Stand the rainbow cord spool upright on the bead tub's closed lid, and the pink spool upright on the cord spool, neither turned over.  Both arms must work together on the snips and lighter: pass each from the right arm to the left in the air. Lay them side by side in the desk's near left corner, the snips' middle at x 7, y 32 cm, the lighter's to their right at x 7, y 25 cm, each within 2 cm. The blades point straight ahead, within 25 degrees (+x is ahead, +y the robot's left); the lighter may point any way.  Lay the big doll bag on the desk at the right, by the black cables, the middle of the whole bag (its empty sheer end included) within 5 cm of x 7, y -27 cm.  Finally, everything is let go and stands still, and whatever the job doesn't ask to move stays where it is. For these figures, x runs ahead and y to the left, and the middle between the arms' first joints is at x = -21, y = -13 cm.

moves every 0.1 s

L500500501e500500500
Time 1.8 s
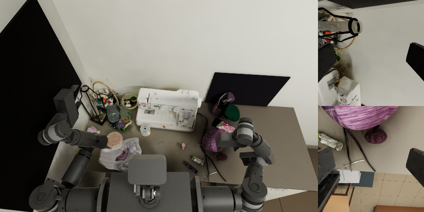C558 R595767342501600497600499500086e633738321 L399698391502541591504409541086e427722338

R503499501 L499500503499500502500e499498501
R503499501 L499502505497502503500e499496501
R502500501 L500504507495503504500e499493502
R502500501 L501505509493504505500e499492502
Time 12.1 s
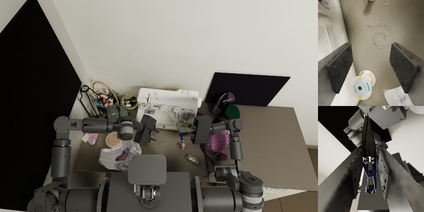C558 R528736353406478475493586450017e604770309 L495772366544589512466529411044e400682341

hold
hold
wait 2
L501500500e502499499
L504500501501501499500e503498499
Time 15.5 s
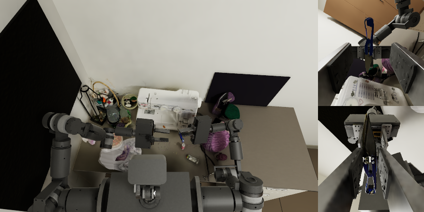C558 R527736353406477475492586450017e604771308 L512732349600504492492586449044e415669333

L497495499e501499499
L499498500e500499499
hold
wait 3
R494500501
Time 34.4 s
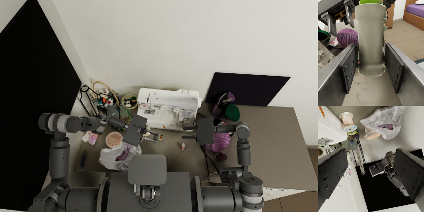C558 R536759362409540507482474405054e612769305 L496752352589537474466517407030e413670334

R527554491508501474495 L472524489524519511490
R526555491508501475495 L463527489521521512490
R519550493507500478500e513500484 L454527493520521512490e494492497
R511544495506500481500e507501488 L447526498520522512490e490491498
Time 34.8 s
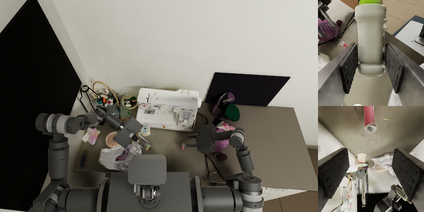C558 R545781359429569513475493403051e618769299 L478764348570562464435535433030e415666331

R505531498504500486500 L447521501520522512490
R501521499502500491500 L449517503520521512490
R500510500502501496500 L447512505517521512490
R500502500 L443510506515522513490
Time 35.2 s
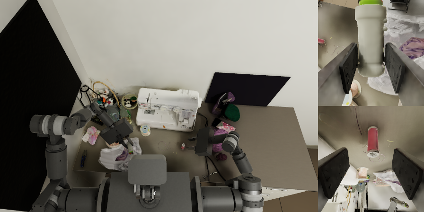C558 R546789358437576517474500403051e618770297 L454771350545583466411535470030e415660328

L439505508512522513490e494490494
L437501510509521514490e492492496
L437498511508520514490
L436495511508520513490
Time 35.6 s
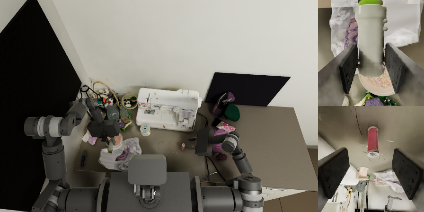C558 R546789358437576517474500403051e618770297 L427771354515594469402517506030e414657325

L437499510509522514490
L438504508509523515490
L452524497506515510490
L465542487503507505490
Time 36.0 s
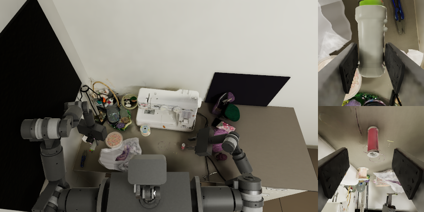C558 R546789358437576517474500403051e618770297 L403778355491597479406498533030e413655324

L481550480501503502490e485515518
L492554478e485521522
L495547484
Re494502501 L496540491
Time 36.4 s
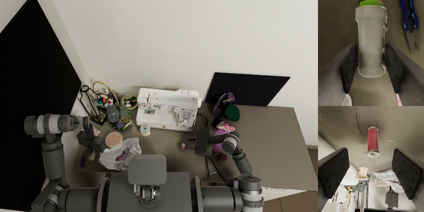C558 R546789359437576517474500403051e618770297 L398799348489597480406497535030e409663332

Re494503501 L498528496
L499518497
L499509499
L500503500
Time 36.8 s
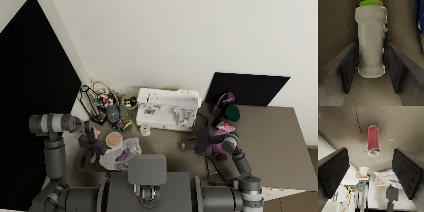C558 R545789359437576517474500403051e617771297 L398806347489597479406497535030e408669336

hold
hold
hold
hold
R496506500 L500499500500499500516
